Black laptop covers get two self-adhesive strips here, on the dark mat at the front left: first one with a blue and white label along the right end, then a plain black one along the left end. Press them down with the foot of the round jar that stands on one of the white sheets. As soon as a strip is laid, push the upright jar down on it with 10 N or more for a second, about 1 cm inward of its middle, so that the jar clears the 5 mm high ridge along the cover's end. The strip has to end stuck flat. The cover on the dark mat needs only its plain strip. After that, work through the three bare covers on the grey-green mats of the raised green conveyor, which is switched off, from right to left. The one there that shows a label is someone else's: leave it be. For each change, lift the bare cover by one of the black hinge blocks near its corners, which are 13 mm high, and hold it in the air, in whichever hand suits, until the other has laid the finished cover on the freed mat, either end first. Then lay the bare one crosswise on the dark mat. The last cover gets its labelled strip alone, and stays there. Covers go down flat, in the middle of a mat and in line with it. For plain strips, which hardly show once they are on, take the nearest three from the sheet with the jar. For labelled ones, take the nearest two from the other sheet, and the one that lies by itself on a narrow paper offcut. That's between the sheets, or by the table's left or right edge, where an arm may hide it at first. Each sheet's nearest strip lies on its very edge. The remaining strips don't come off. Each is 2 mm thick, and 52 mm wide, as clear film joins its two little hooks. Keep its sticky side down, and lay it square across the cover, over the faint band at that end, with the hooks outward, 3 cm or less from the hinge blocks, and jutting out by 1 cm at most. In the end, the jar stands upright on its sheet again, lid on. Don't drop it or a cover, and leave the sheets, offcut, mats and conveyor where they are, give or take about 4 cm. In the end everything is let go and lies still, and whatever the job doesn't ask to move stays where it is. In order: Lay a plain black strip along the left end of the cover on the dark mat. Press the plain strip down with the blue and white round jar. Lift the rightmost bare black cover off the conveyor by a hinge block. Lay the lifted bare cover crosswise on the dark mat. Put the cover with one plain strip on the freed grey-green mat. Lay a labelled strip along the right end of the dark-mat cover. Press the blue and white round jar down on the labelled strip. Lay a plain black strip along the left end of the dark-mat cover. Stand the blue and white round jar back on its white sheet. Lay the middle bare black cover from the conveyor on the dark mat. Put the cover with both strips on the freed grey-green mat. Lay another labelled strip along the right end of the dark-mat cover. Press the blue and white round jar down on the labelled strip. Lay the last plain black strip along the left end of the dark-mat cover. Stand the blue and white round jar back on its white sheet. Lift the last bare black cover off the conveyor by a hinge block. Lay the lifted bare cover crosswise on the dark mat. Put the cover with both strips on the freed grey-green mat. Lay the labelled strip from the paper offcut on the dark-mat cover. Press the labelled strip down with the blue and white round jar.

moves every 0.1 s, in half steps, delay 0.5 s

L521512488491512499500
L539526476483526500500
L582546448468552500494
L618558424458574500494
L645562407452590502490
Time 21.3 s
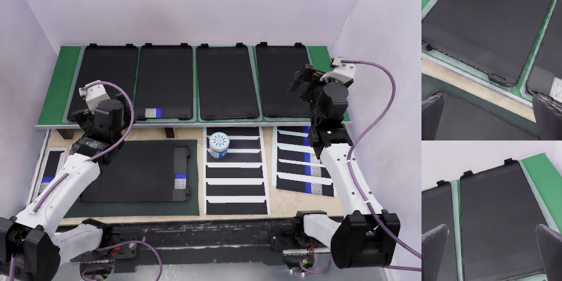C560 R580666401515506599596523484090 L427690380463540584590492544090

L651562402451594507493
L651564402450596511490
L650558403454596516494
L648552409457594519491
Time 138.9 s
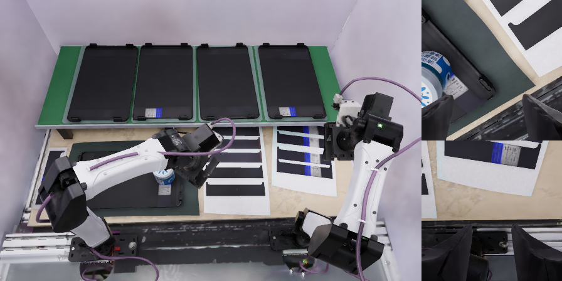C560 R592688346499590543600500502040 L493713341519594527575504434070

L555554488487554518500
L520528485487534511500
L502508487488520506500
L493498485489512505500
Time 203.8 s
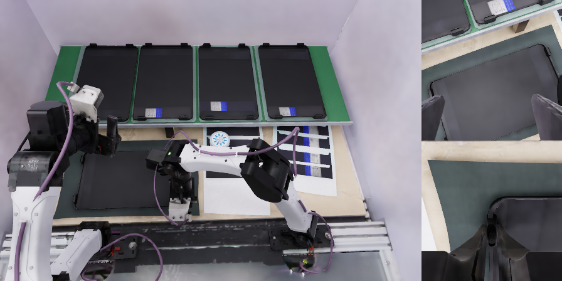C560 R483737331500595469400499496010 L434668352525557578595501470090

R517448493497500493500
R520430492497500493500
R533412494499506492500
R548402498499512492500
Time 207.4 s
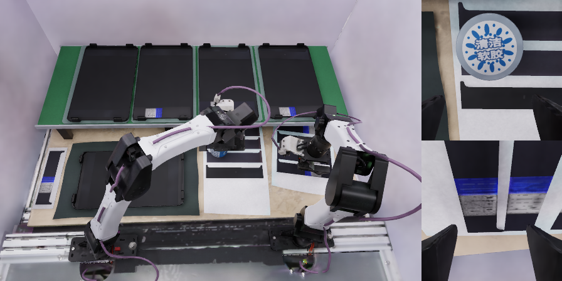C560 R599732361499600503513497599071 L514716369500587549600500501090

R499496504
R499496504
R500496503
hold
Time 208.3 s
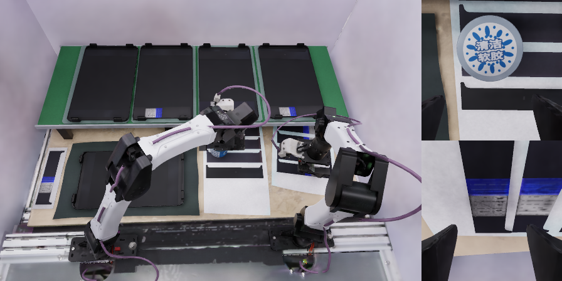C560 R599732359499600501513499599071 L514716369500587549600500502090

R498522503504500498500 L502524514
R498534503 L504536522
R498540503 L503550530
R499536509506500499500 L500564534
R500532510503502500500 L497570535
R498532506497502500500 L490572537497502505500
R498530503 L488568538497502505500
R496528499494500501500 L487566535497502505500
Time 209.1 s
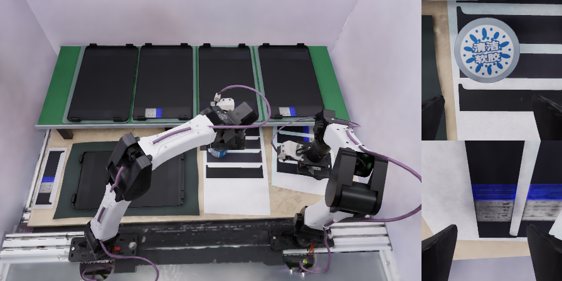C560 R598736357499600501513500599071 L515716370501586551600498502090

R497522498 L488562531495502504500
R498518499 L489558526495504504500
R497518500 L489552519494504505500
R497516500 L491544513495504504500
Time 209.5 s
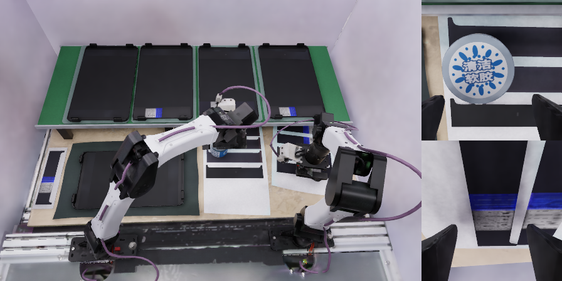C560 R598738358499600502513498599071 L516721374501586551600497502090

R494516498496500502500 L491538509495504504500
R493516495 L493532507493504503500
R493514495 L491532506493502503500
R493512495 L489532505493502503500
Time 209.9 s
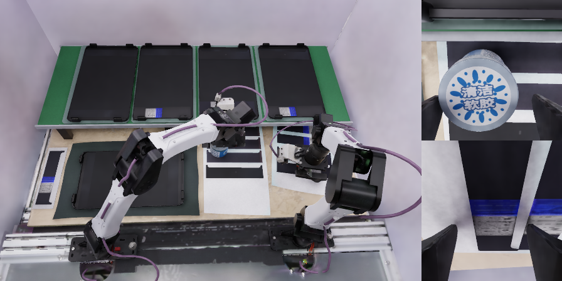C560 R598739358499600501513499599071 L516726379500585552600498503090

R493512495496502502491 L489530505495502504500
R492512494496502502491 L489526505
R493512493496502502482 L493520500
R493512495496500502482 L495514497
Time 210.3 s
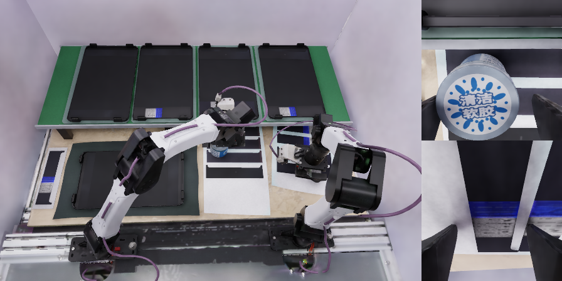C560 R598740358499600501513499599071 L516727379500586552600498502090

R492512494498500503482 L499506494
R492512494498500503483
R491512491503502502491
R492510487509502501491
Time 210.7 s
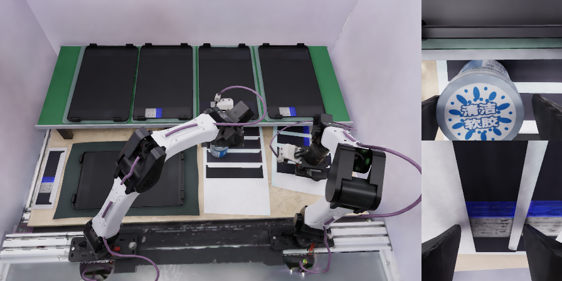C560 R599740358499600501513499599060 L515730380500586550600499502090

R490510483516502502491
R488510479522502501490
R489512477526502501490
R487512473528502503490
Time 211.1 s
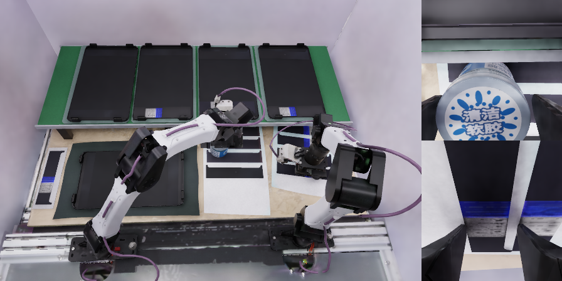C560 R599740358499600501513499599052 L515731380499587549600500501090

R488514472522500503490
R485516472518500506490
R490514480511500505490
R493508490507500505490
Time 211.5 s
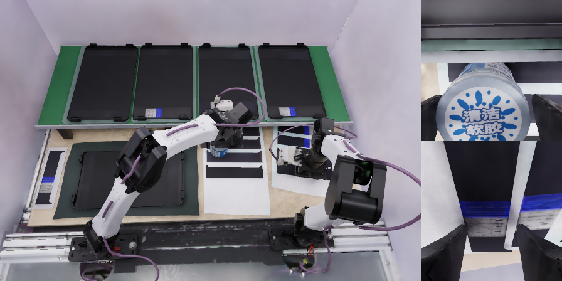C560 R599739358503599516512484598052 L515731380499587549600500501090

R495500497504500505490
R498490503503500502490
R498482503497500505490
R498474503492500504490
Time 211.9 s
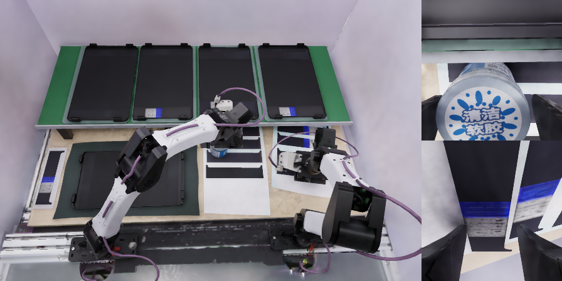C560 R598737357505594533511467594052 L515731380499587549600500501090

R498470503478500507490
R501464513468500507490
R503466517461500507490
R502470511457500506490
R500476500463500503490
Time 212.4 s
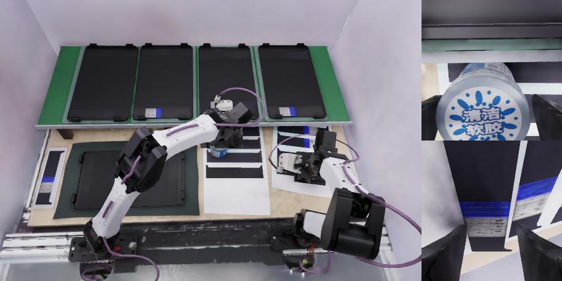C560 R598737357505594533512467594052 L515731380499587549600500501090

R498478496469500502490
R499482494483502500490
R502482497490502500490
R503484502
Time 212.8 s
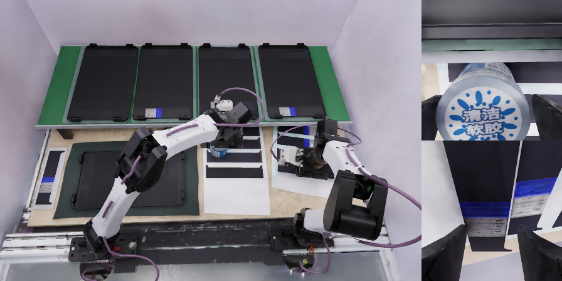C560 R598734358501599517513483598052 L515731380499587549600500501090

R504482508
R505482513
R505482513
R505486513
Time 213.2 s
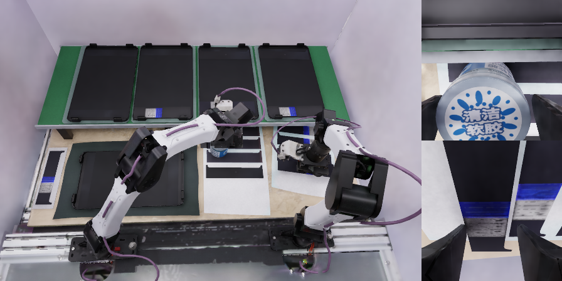C560 R598734358498600502512498599052 L515731380499587549600500501090

R504492505
hold
hold
hold
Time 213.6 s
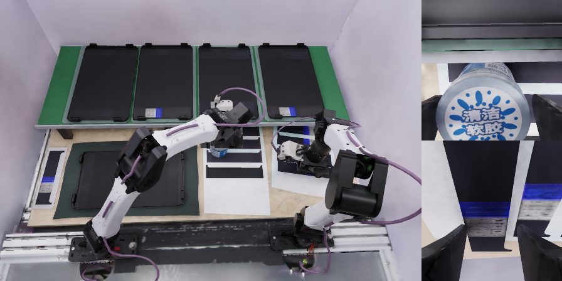C560 R598733358498600501512499599052 L515731380499587549600500501090

hold
hold
R499494502501500498505 L499498502500500500495
R499490502 L499500502500500500495
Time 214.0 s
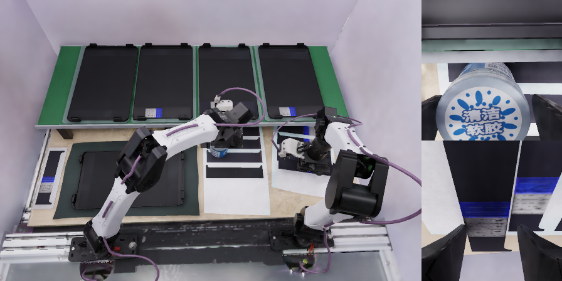C560 R598732359499600501513499599052 L515731380499587549600500501090

R500484500 L500498500500500500490
R499482502 L500500500500500500490
R497484500 L500498500500500500490
R498488499 L500498500500500500490
R497492498 L500494500500500500490
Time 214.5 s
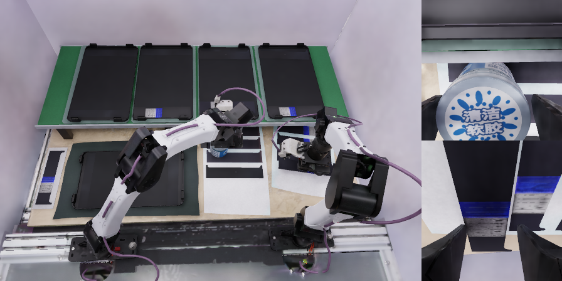C560 R598731359499600501514499599052 L515731380499587550600500501086

R497494498 L501490498500500500490
R490492497502504501500 L502470497500500497490
R482490494502510501500 L503450492500500497490
R444480482500536500500 L489426485500500497495
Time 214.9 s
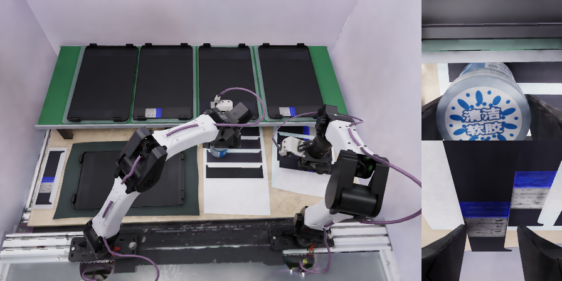C560 R599730359499600501514499599052 L515731380499587549600500501075

R410470470500562500500 L480400480501502496495
R366464468503576500500 L452392481508504489495
R341466468506586502500 L426396479512506484505
R327476467506586502500 L384428466509508487500
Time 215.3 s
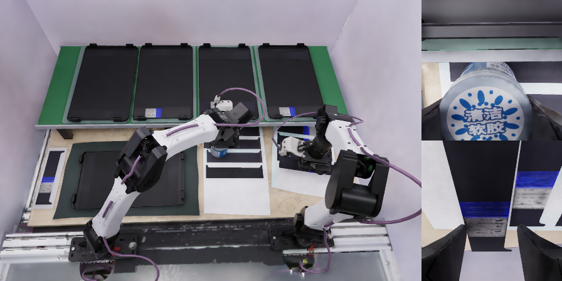C560 R598730358499600500515500599052 L514731379498587549600501501067

R324486468505586503500 L361458467507508490500
R324494468502586504500 L354482467506508492500
R324500471499584504500 L357492462503512492500
R326504469496584502500 L363492461503516492500
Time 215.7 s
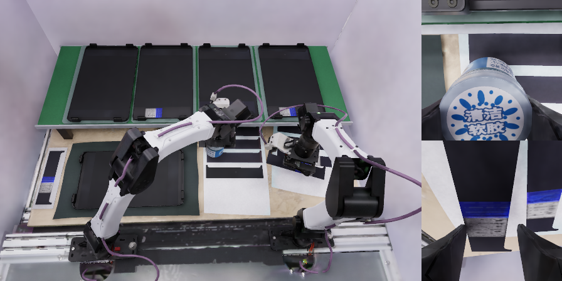C560 R580726355500600500536500593052 L506720374497588548600503500067

R324502471497582500500 L366490461504518491500
R326500469497580500500 L366490461504520491500
R327500467498578499500 L366494461503522492500
R332500466497578498500 L368496465505522493500
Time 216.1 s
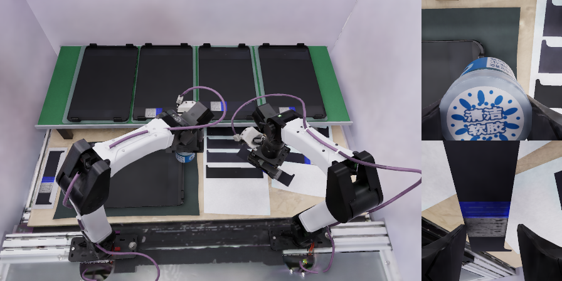C560 R552724350499600501562499578052 L478717365496588547600504501067

R334500467498576496500 L368500465503522495500
R337502467496576495500 L384502474503514495500
R340506467497574493500 L401502481503506495500
R344512470498564496500 L446502493503508495500
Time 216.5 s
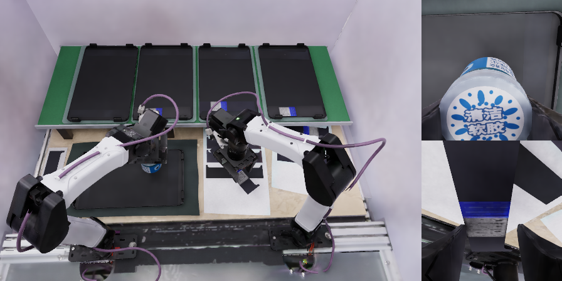C560 R528724346500600500581500559052 L454716356497588547600503501067

R349518474500554497500 L480502503502510494500
R382518482498540499500 L507500510502514494500
R410518488500528500500 L516500516503514492500
R460512494500518497500 L516498516505510493500
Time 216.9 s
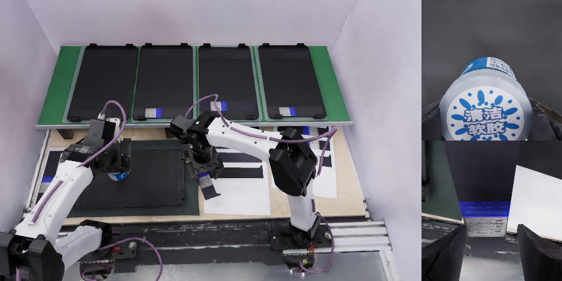C560 R496723341500600500596500527052 L426716349495587549600503506067

R488506496498512496500 L514498518505508493500
R504502498498506496500 L513498517505508493500
R504502498 L513498517505508493500
R503504500 L513498517503506495500
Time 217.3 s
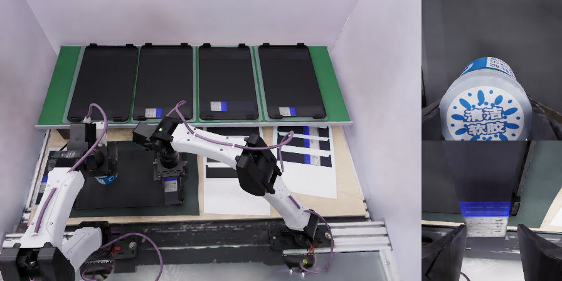C560 R472726338498600500600502508052 L422716347495587548600503505067

R500506500 L508498516505504496500
R500506500 L504498515
R500506500 L502496511
R500504500 L500496507
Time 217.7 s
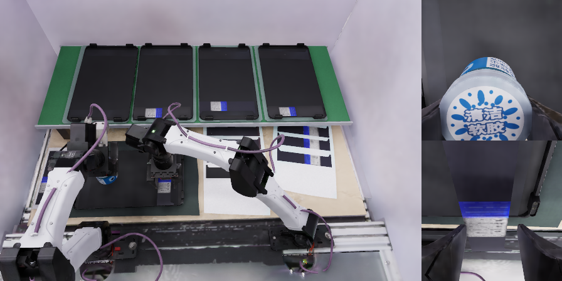C560 R471726338499600500600501503052 L423716347497587548600502503067

R500504500
R500504500
hold
hold
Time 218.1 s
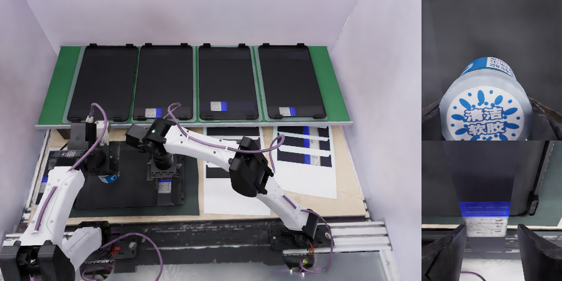C560 R471726338499600500600501503052 L424716349500587550600500501067

hold
R499506504
R501508508502500501500
R503516517503500502500
R505524528504500505500
R506528533504500505500
R505526541504500508500
R503520537504498508500
R503522527504496505500
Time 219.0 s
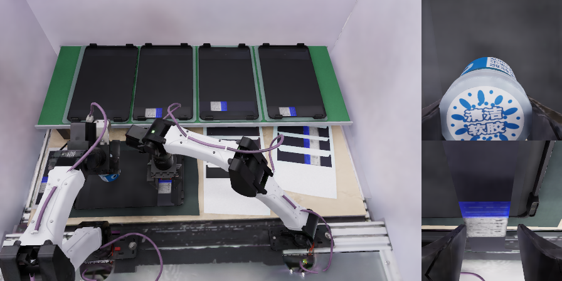C560 R471727338500600500600500503052 L424716349500586551600500501067

R501520516502494501500
R501522508
R507526505500496497500
R508528503499496494500
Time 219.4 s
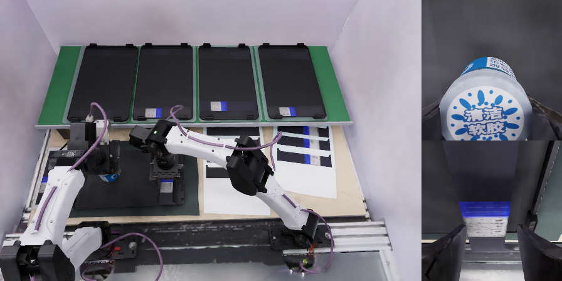C560 R472732341499600500600501501052 L424716349500586551600500501067

R508524503499496494500
R508520503
R507510505
R507506505
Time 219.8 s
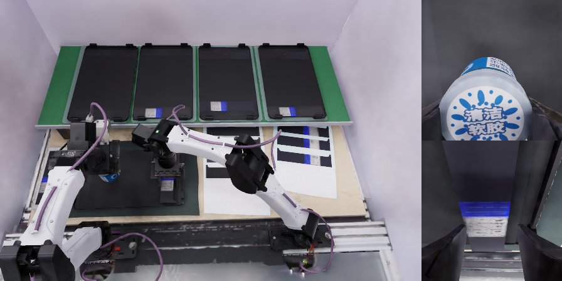C560 R472735343498600500600502502052 L424716349500586551600500501067

R507506505
R507506505
R507506505
R507506505
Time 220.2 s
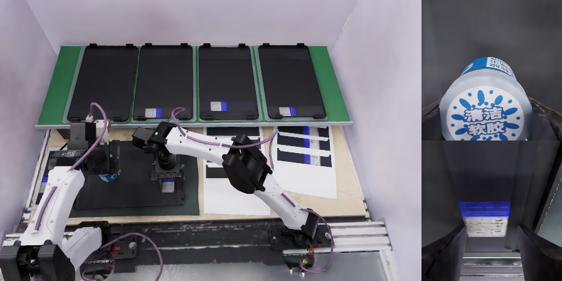C560 R472738342500600499600500502052 L424716349500586551600500501067

R507506505
R507506505
R507506505
R507506505
R507506505
R507506505
R507506505
